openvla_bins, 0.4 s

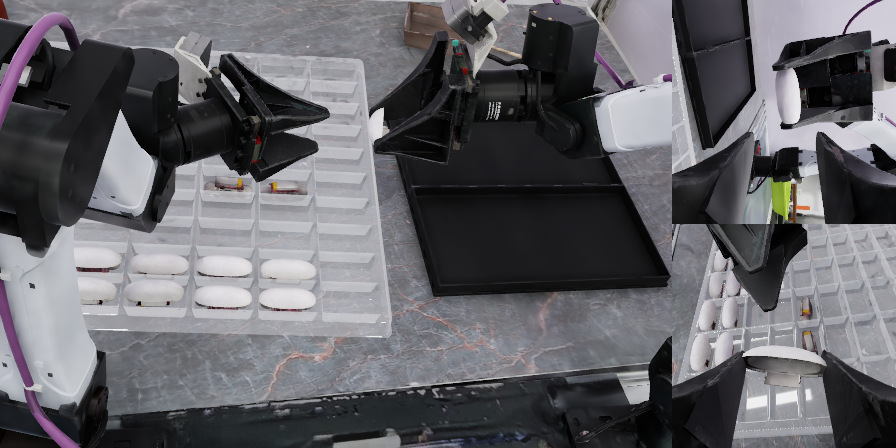R 52 -110 816, -100 1 -4, -4 -70 72, 58. L -29 -104 796, 80 -31 51, 25 -60 -76, 47. Camera 713, 16 -62 -77

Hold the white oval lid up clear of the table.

122 127 123 133 121 131 136 131 128 128 124 128 119 140
